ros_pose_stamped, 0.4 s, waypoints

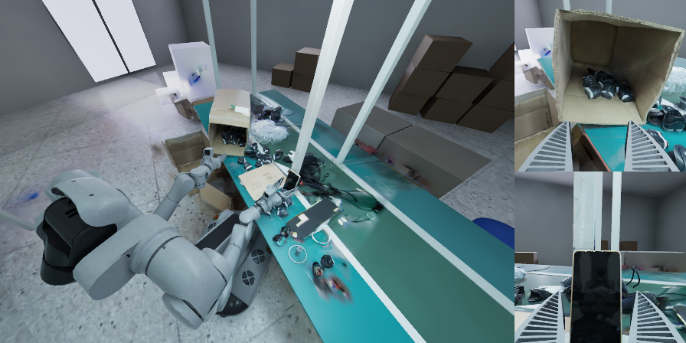R 635 -218 99, 95 -30 2, -30 -95 0, 96. L 591 266 151, 84 39 -37, 42 -91 0, 77. Camera -2 -358 871, 59 33 -73, 50 -87 1
right_pose: {position: {x: 0.6351, y: -0.2181, z: 0.0987}, orientation: {x: 0.692, y: -0.105, z: 0.706, w: 0.108}}
right_gripper: {position: 0.0964}
left_pose: {position: {x: 0.5909, y: 0.2655, z: 0.1506}, orientation: {x: -0.810, y: -0.178, z: -0.546, w: 0.123}}
left_gripper: {position: 0.0772}

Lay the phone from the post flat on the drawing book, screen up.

right_pose: {position: {x: 0.6515, y: -0.2200, z: 0.0998}, orientation: {x: 0.692, y: -0.105, z: 0.706, w: 0.108}}
right_gripper: {position: 0.0982}
left_pose: {position: {x: 0.5910, y: 0.2653, z: 0.1506}, orientation: {x: -0.810, y: -0.178, z: -0.545, w: 0.122}}
left_gripper: {position: 0.0787}
